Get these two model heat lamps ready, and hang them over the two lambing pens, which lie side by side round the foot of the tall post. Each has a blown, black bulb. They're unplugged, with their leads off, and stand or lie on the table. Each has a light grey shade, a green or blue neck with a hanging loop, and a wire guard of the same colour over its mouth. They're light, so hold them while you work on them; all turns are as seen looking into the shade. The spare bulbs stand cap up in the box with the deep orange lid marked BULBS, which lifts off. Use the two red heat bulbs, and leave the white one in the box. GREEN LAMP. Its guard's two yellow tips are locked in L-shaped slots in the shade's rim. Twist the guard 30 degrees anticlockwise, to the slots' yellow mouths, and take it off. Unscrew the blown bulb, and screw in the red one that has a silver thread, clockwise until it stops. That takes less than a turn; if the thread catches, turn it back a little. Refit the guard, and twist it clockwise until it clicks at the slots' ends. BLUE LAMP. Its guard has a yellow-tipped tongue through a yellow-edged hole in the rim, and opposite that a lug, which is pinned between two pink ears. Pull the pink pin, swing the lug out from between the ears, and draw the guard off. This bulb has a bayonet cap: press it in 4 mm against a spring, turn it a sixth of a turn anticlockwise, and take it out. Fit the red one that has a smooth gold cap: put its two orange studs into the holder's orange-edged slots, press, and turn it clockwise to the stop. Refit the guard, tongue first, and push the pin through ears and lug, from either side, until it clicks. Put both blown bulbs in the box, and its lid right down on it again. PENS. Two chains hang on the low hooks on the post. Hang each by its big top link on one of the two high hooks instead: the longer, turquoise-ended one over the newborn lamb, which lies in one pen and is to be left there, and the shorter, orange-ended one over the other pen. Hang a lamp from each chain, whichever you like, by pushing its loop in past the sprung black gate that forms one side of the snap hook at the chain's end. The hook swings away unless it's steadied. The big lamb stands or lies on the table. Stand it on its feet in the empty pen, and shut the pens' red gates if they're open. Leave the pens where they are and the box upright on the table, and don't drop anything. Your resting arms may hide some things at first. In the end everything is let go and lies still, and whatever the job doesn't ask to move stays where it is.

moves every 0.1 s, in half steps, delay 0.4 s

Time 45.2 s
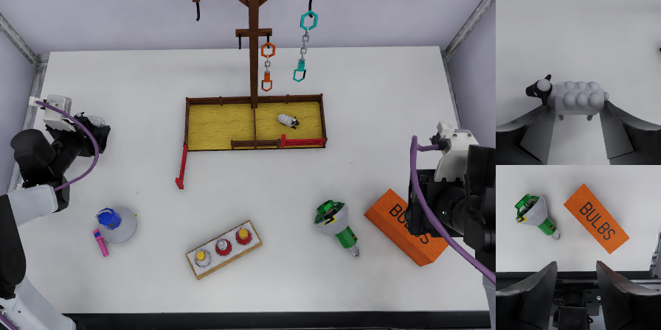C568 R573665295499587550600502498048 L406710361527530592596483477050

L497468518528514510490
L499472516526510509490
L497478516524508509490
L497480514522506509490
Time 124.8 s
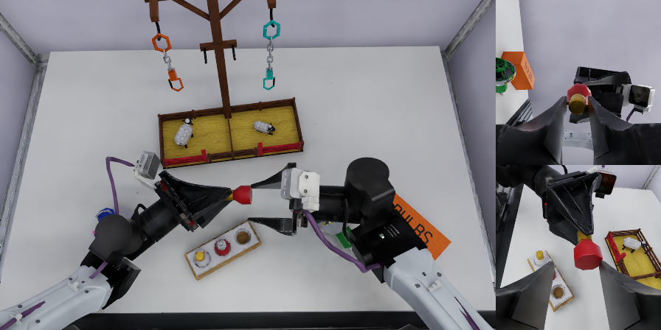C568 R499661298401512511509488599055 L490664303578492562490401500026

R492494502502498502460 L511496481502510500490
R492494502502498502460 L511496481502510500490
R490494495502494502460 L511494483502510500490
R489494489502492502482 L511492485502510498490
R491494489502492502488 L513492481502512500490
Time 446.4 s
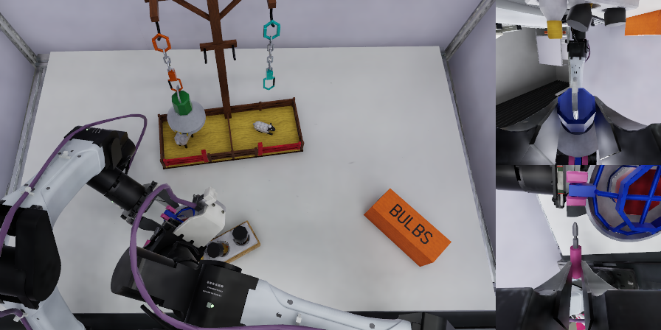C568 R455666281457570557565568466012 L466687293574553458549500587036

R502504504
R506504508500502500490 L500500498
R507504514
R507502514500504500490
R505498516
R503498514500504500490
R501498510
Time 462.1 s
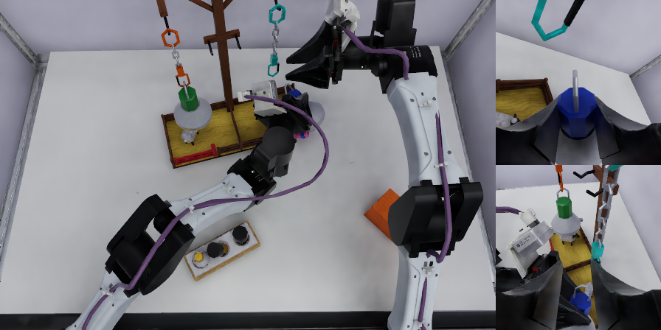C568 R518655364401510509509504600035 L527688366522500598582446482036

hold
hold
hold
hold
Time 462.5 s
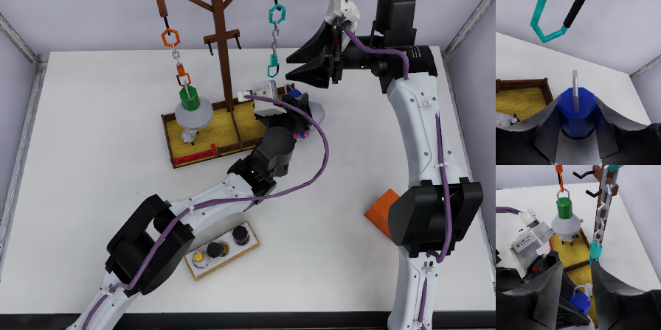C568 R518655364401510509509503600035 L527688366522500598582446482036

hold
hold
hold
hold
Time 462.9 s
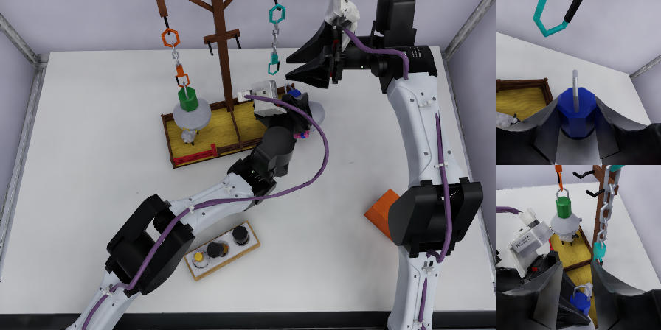C568 R518655364401510509509503600035 L527688366522500598582446482036

hold
hold
hold
hold
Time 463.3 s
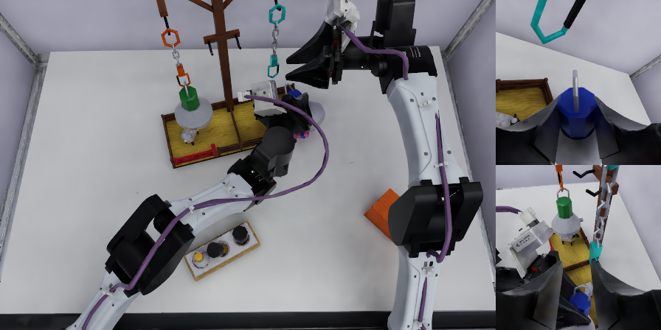C568 R518655364401510509509504600035 L527688366522500598582446482036

hold
hold
R515510511494512494500 L501490478
R531516524489524487500 L504482458
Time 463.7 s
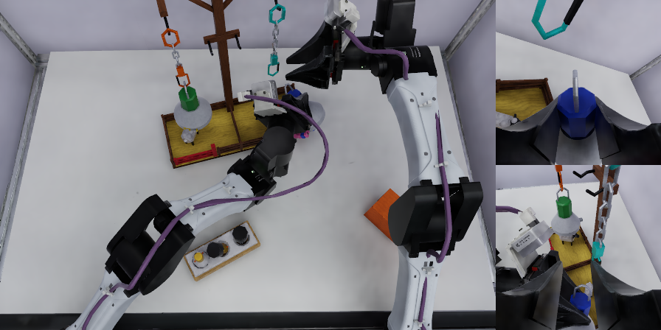C568 R518655364401510509509504600035 L527688366522500598582446482036

R540522530483534481500 L493476436
R546518533483540479500 L482468419
R548518531481542477500 L467460410504498496490
R555520529479546477500 L453456411506494494490
R552518531481546477500 L439464415506492494490
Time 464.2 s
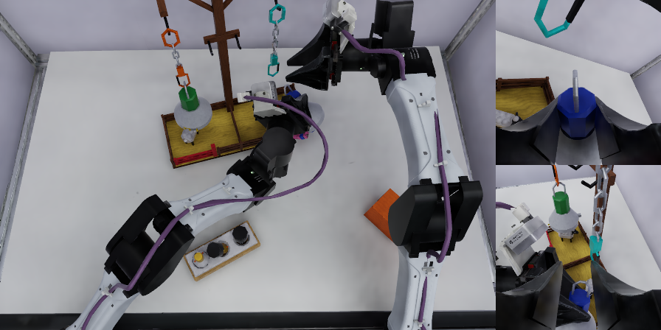C568 R518658365402514512514507599035 L526689365522501598583446482036

R549524527479546477500 L432472416506492494490
R549522525479546477500 L430478416504492496490
R547524521477546477500 L433482414504492496490
R549526517477548477500 L435482414504492498490
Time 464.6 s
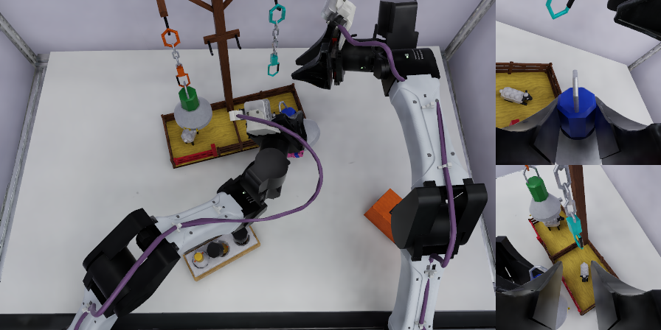C568 R523662369407526527531513594035 L522685352522502597583447482036

R551528513477550477500 L435484412504492498490
R556530509477552477500 L453492439502494500490
R554530509479552477500 L470498464
R554532507479552477500 L487508485
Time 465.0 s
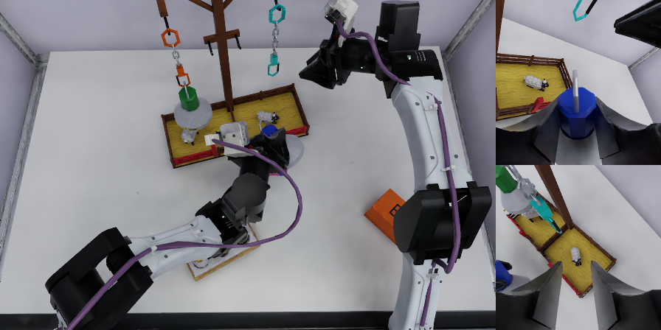C568 R528667373418539542551518584035 L511681340519501598583446484036

R552534507481550477500 L491522489
R550544503479552477495 L493524490498498506490
R552550501479556475495 L493524490498500506490
R548554497479558473500 L495522490498500506490
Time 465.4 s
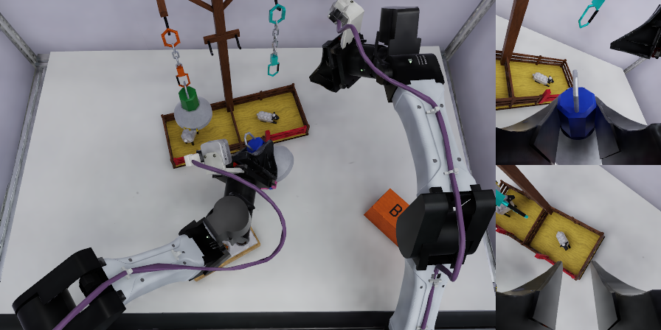C568 R535674375434553553571521568035 L506676332517498598581444484036

R544554494484558471500 L498516492
R532538496490550471500 L500506496
R522524497497544474500
R508506506503530478500
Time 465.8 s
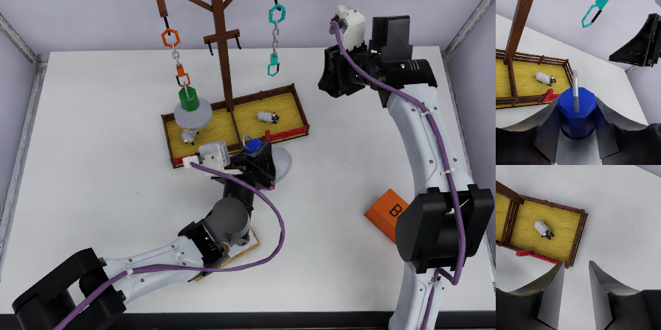C568 R542683374454566559586519547031 L505678332516498599582444485036

R497502510505522482500
R487512515505512486500
R481532515501508486500
R473556515497504488500
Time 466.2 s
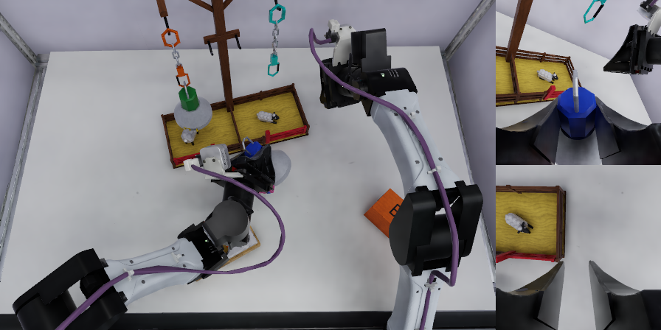C568 R544694371475577558596511527031 L505679331517499599582445485036

R467582514493500490500
R477576515492500492500
R491556518496502494500
R503526518500504494500
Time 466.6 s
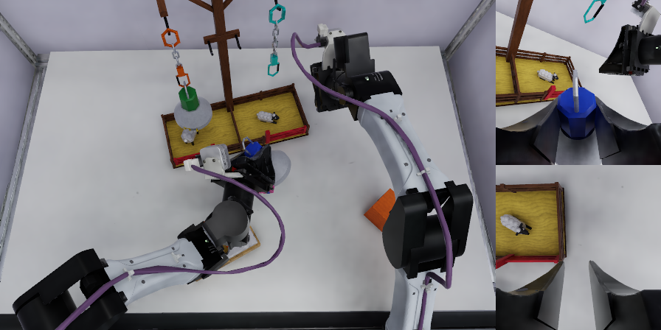C568 R541695371482579559597505523031 L504679331517499599582445485036

R509510521504504496500
R507508520504504496500
R507508520504504496500
R505508520504504496500
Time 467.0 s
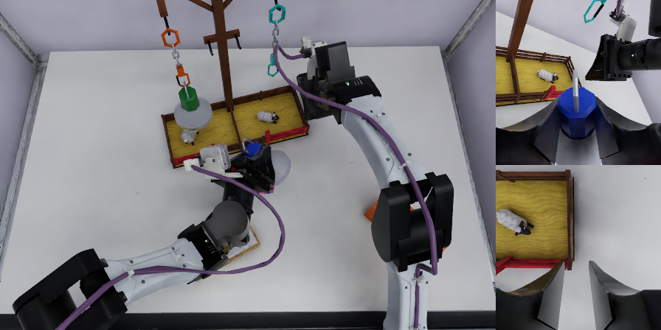C568 R536704370483582554597504525031 L504679331517499599582445485036

R503508516
R503504510
R502498504
R500494502
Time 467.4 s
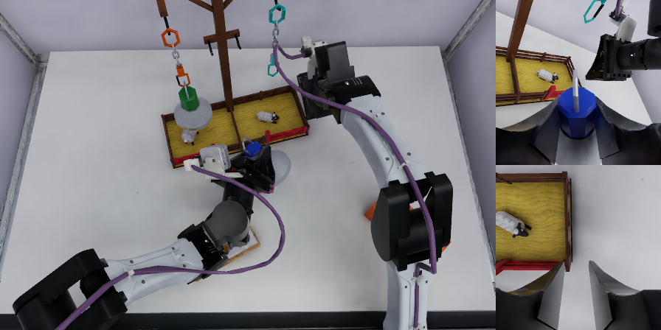C568 R537704371484582555597503524031 L504679331517499599582445485036

R500496502
hold
hold
hold
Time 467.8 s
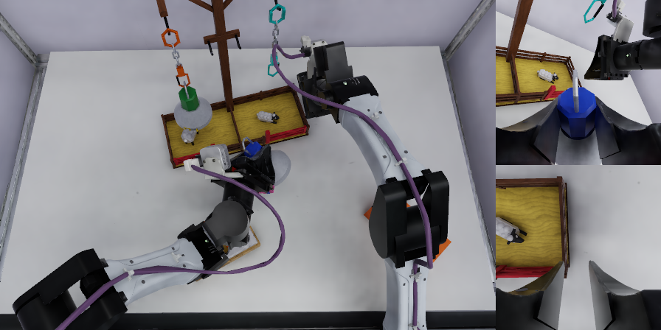C568 R537706372486582556597501523031 L504679331517499599582445485036

hold
R484512507
R471522512
R465528514
R467540510498498500500
R475540509
R483534511
R489524511
R492514508
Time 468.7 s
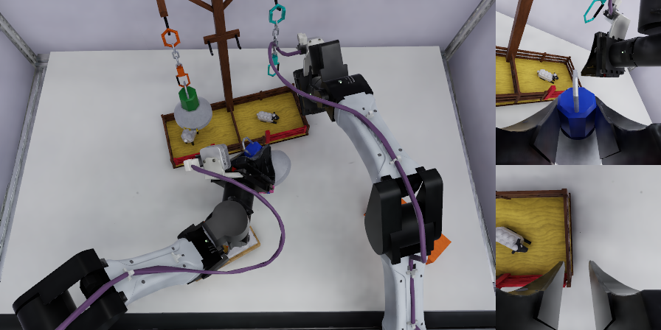C568 R535707375486581557597501522031 L504679331517499599582445485036

R492508502
R492510502
R494516500
R494520498
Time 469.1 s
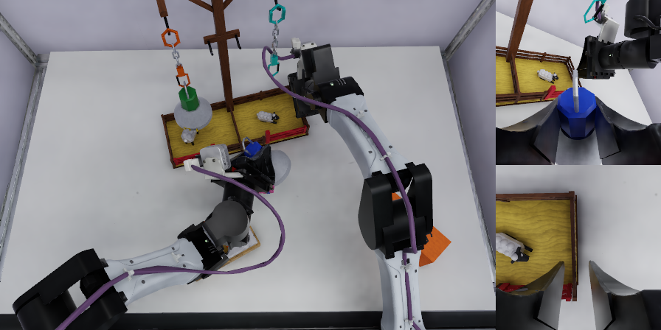C568 R533712376486582556597502523031 L504679331517499599582445485036

R494526496
R494534492
R495538490494498498500
R497538486492498498500
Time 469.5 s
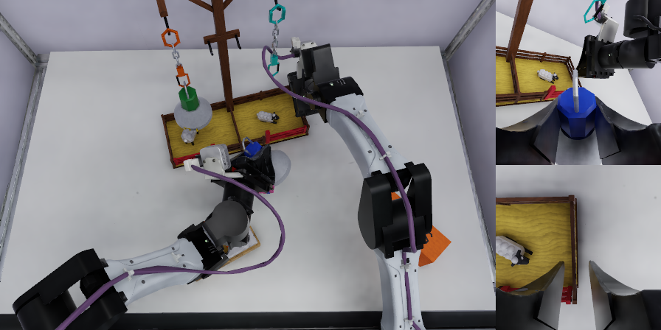C568 R533712377485581557597502523031 L504679331517499599582445485036

R497538484492498498500
R497534484492498498500
R497530484492498498500
R497530484492498498500
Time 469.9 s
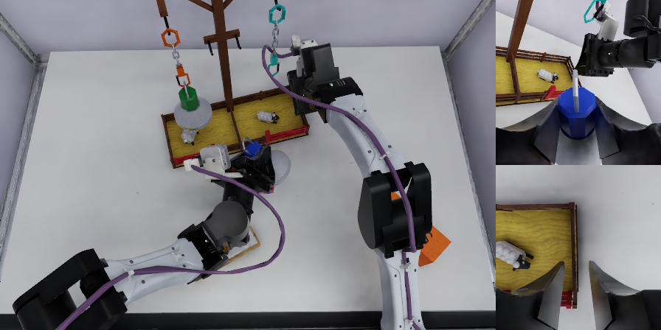C568 R532711378485579559597502523031 L504679331517499599582445485036

R497528484492498498500
R497522486494498498500
R498512492
hold
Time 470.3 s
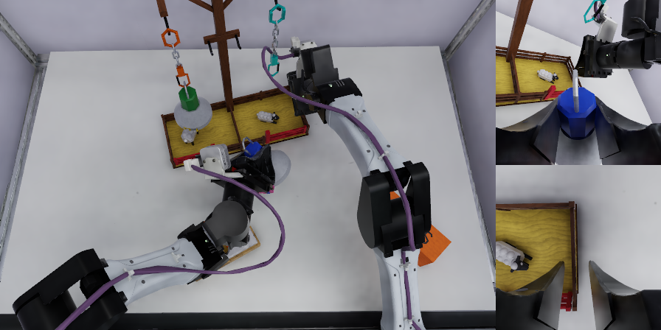C568 R532713378485580558597502523031 L504679331517499599582445485036

R502494502
R502494502
R502494502
R502494502
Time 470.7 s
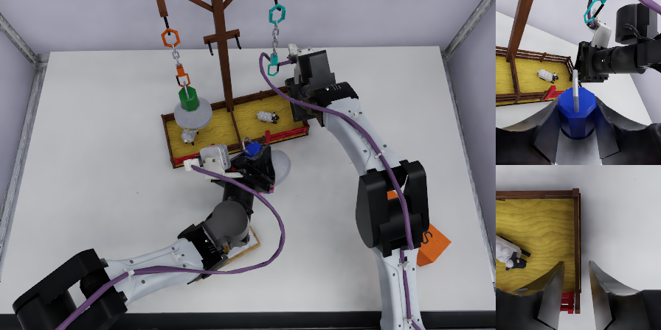C568 R532717376485582555597502523031 L504679331517499599582445485036

R502494502
R502496502
R502496502
R502494502
R502496502
R502496502
R502496502
R502496502
R502496502
R500496502
R500496502
R500496502
R500496502502500500469
R500496502502500500469
R500496502502500500482
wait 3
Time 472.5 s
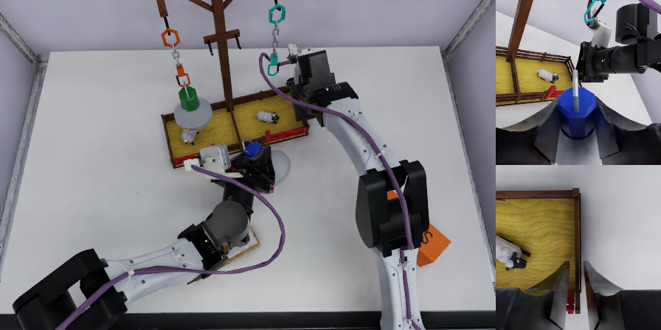C568 R532717376485582555597502523011 L504679331517499599582445485036

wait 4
R498498498
R498498496
R498496492500502502497
R497498488500504500497
R495498482498506500497
R493498476498508500497
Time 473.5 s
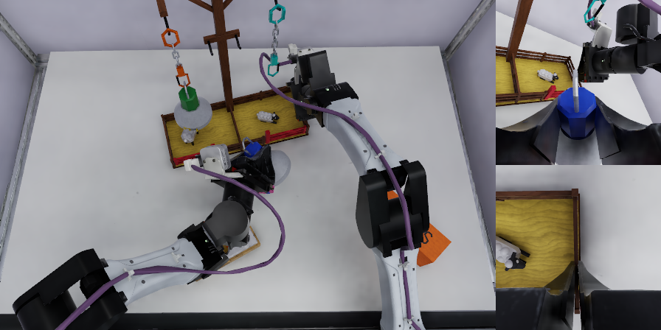C568 R532717376485582556597502523004 L504679331517499599582445485036

R494498470496510500497
R490498463494512500497
R488498459492512500497
R486498457492512500497
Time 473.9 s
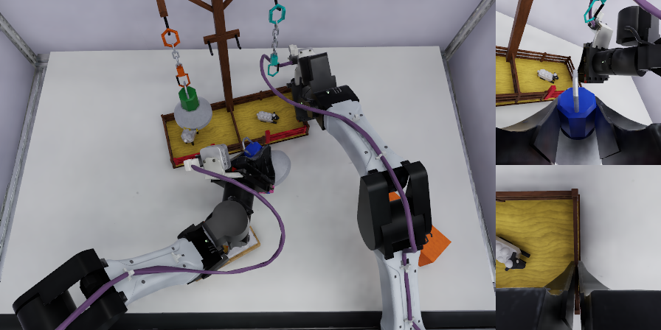C568 R532716376485580558597502523004 L504679331517499599582445485036

R484498455492514500497
R482498455492512500497
R482498461492510500496
R482498463492510500496
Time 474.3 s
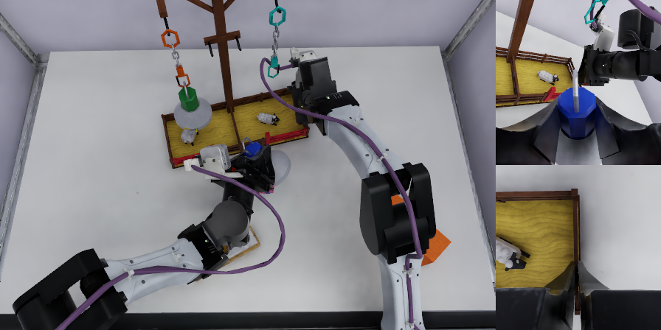C568 R532716374486579559598501520004 L504679331517499599582445485036

R480498463492510502496
R478498461492510502496
R478498461492510502496
R478498465490508501496
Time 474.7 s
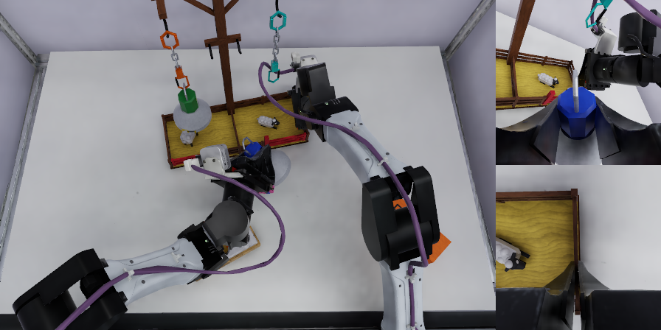C568 R532716371489579560599501517005 L504679331517499599582445485036

R478498467492506502496
R478498471492504502496
R478498471492504502496
R477498473492504502496
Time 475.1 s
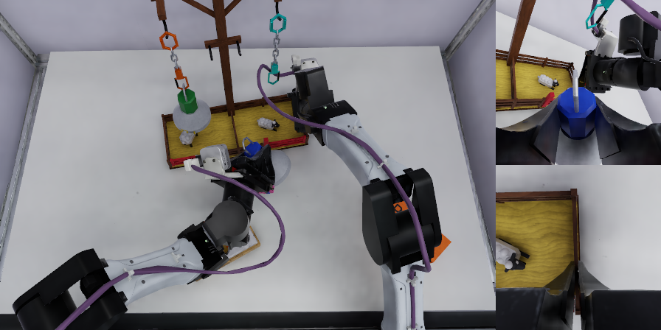C568 R532716369492579560599500514005 L504679331517499599582445485036

R477498473492504504496
R479496475492502504496
R481498479492500504496
R485498485494498504496
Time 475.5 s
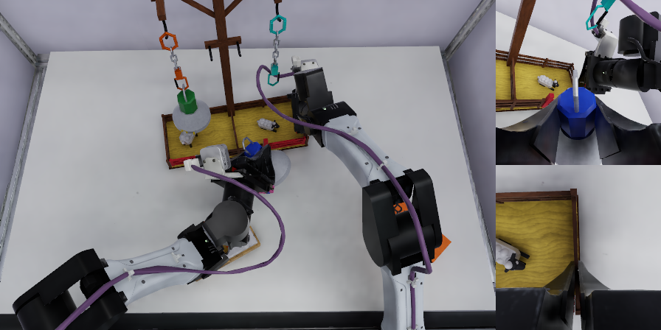C568 R532716369492579560599500513005 L504679331517499599582445485036

R490496491496498504496
R492496496
R494496498
R494496502
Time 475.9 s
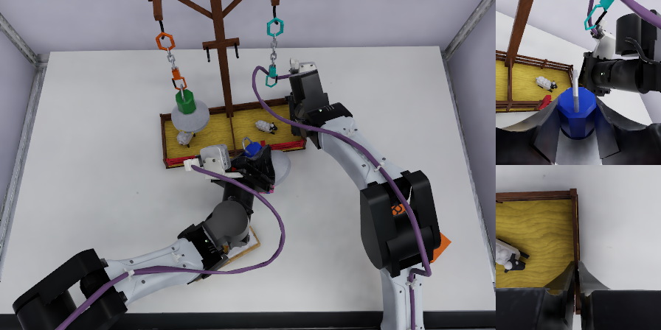C568 R531716366495581559600499510005 L504679331517499599582445485036

R494496502
R494496502
R494496502
R494496502
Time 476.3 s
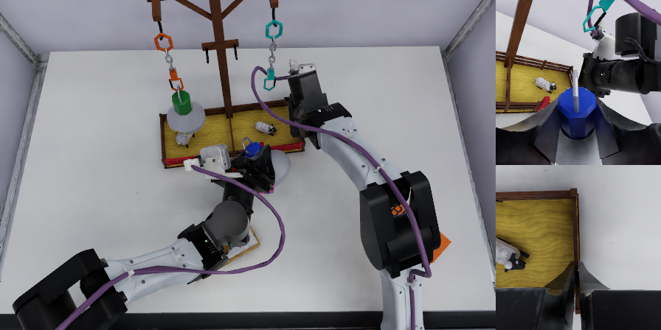C568 R531717365495582558600500509005 L504679331517499599582445485036

R496496504
R496496504
R498496506
R498496506
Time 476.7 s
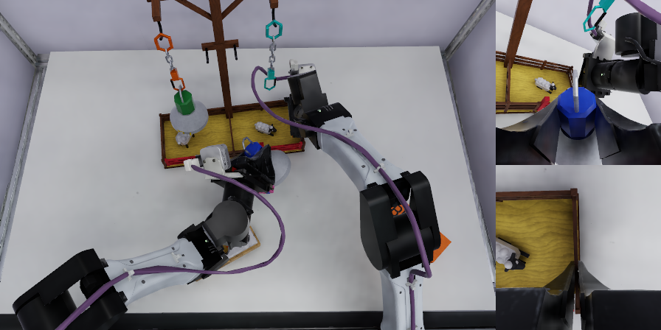C568 R531717365495582557600500509005 L504679331517499599582445485036

R498496508
R498496508
R500496508
R500496508
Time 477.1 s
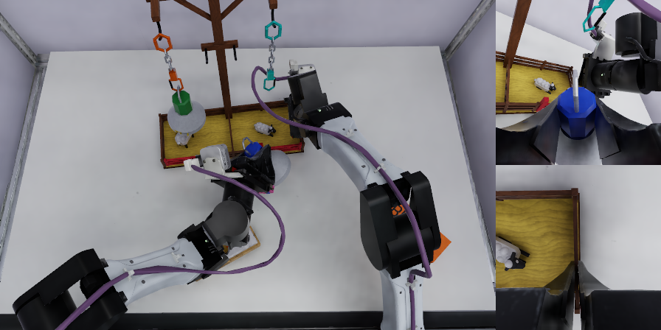C568 R530717365494582557600501509005 L504679331517499599582445485036

R500496508
R500496508
R500496508
R500496508
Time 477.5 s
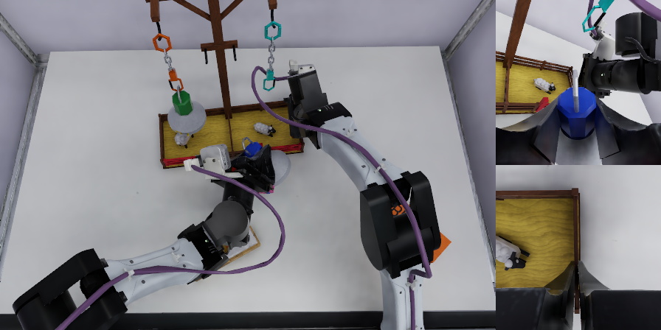C568 R530717364494582556600501510004 L504679331517499599582445485036

R500496508
R500496508
R500496508502498498527
R500496508502498498527
R502498506502500498522
R522514499498508494500
R524518497498512494500
R524518497498510494500
R522518497498510496500
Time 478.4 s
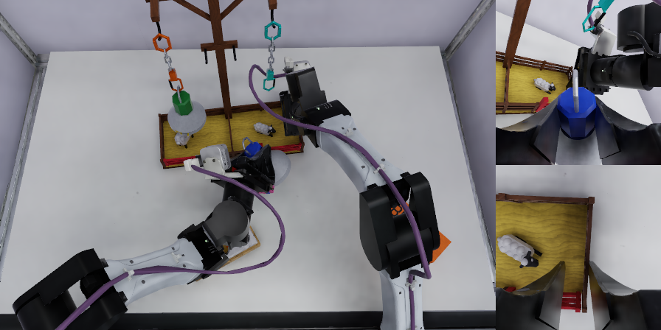C568 R527714365488581557599504515030 L504679331517499599582445485036

R525506491496512504500
R525492487493512514500
R519476485493508522500
R519456487495504526500
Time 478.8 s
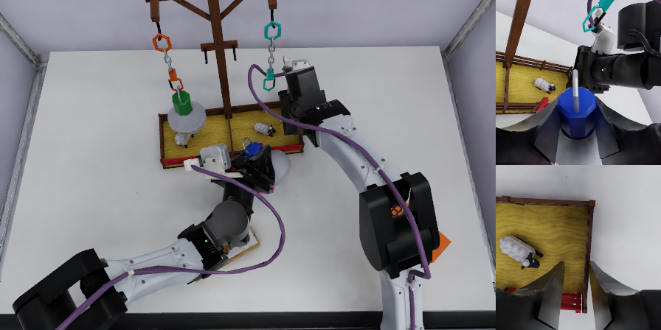C568 R527714366488580558599503515030 L504679331517499599582445485036

R521440491497496526500
R522432493497490524500
R528426498499478520500
R534416504503470516500
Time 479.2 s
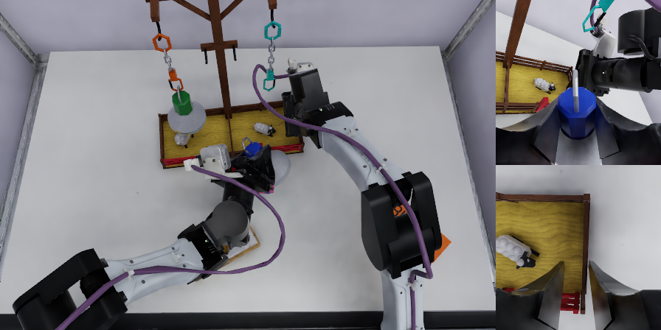C568 R528715365487581557599508512030 L504679331517499599582445485036

R529402512513462513504
R519392511519456511500
R502396506521452513500
R490404503521450515500
